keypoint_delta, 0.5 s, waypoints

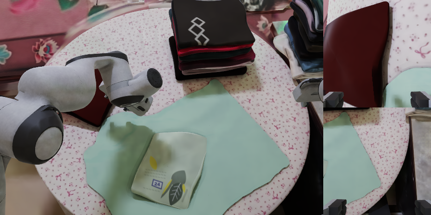R 480 729 485, -1 100 3, 100 1 8, 78. L -178 958 638, -56 81 20, 76 59 -27, 78. Camera 1060, 0 84 54, 100 0 0

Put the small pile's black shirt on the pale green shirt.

L502514510501503500498495508
